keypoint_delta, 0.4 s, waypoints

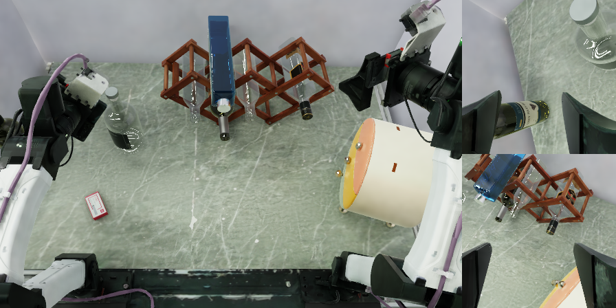R 263 496 469, -46 32 83, 88 1 48, 86. L -342 673 516, -7 47 88, 79 56 -24, 64. Camera 949, 3 86 51, 100 -3 0

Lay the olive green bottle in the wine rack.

R500500500496501497504501502 L460462493494508492481542474
